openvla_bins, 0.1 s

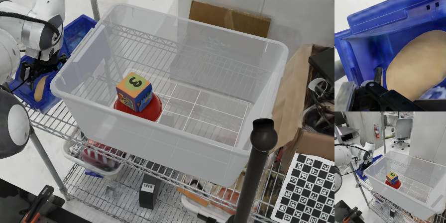R -402 -85 1131, -28 68 67, 75 -28 60, 89. Camera 907, 0 -60 -80

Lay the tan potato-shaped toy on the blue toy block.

127 130 130 128 129 129 255
